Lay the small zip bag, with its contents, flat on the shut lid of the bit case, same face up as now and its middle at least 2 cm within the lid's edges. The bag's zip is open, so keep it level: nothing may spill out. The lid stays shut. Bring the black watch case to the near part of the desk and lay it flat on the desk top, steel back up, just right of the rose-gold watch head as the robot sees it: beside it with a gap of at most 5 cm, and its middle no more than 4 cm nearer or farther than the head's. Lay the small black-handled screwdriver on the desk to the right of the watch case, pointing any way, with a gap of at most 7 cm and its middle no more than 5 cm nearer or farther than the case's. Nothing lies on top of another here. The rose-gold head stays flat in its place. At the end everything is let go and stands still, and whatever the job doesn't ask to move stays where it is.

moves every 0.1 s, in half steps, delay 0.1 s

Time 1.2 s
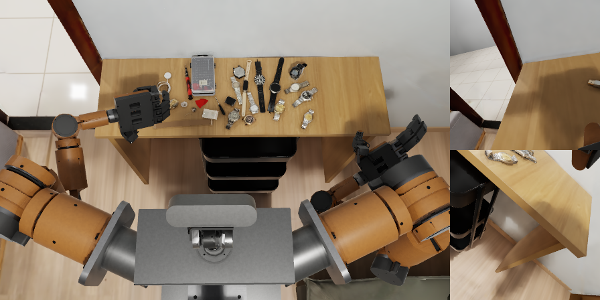C571 R633813372500564577400499501150e636803281 L424822404468573561572477565096e373810307

L629528488468452464500
L630530484468452464500e554476433
L628532479470452465500e498490456
L616534475474458472500
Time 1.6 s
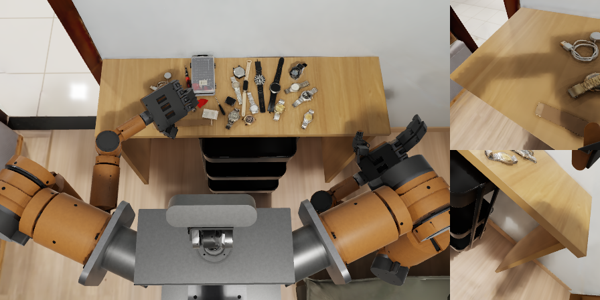C571 R633813372500564577400499501150e636803281 L454830403476594525530483594096e398804292

L606530477476462474500
L575518486483474480500e506496511
L544508492493486490500
L517502500499494496500
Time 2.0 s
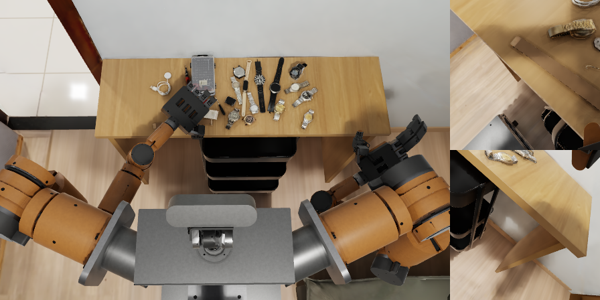C571 R633813372500564577400499501150e636803281 L473836399489599505503496600096e399803290

L506500500
hold
hold
hold
